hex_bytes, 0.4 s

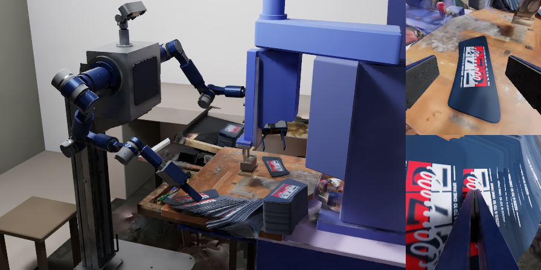R -20 817 1556, 73 67 -12, 28 -46 -84, 0. L 319 775 1967, 7 52 -85, -100 1 -7, 85. Camera 846, 0 34 94, 100 0 0

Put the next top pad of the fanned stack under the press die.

82A6B17CD80E803809FFF800800800800800800000
